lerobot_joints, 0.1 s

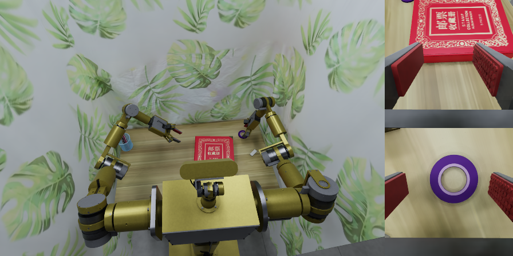R joints 158 -91 69 34 32 -91 124, 615 -349 53, 8 24 -97, 94 -35 0, 81. L joints -138 -82 125 -75 -75 88 59, 512 105 210, -13 -73 -67, -98 18 0, 53. Camera -193 46 1306, 57 -2 -82, -7 -100 -3
{"right_j1.pos": 157.7, "right_j2.pos": -90.6, "right_j3.pos": 68.5, "right_j4.pos": 33.6, "right_j5.pos": 32.4, "right_j6.pos": -91.3, "right_j7.pos": 123.7, "right_grip.pos": 97, "left_j1.pos": -137.6, "left_j2.pos": -82.2, "left_j3.pos": 125.5, "left_j4.pos": -74.9, "left_j5.pos": -75.2, "left_j6.pos": 87.6, "left_j7.pos": 59.2, "left_grip.pos": 64}

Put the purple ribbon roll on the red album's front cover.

{"right_j1.pos": 158.5, "right_j2.pos": -91.0, "right_j3.pos": 68.1, "right_j4.pos": 32.0, "right_j5.pos": 32.3, "right_j6.pos": -90.8, "right_j7.pos": 123.5, "right_grip.pos": 100, "left_j1.pos": -137.6, "left_j2.pos": -82.2, "left_j3.pos": 125.5, "left_j4.pos": -74.9, "left_j5.pos": -75.2, "left_j6.pos": 87.6, "left_j7.pos": 59.2, "left_grip.pos": 67}
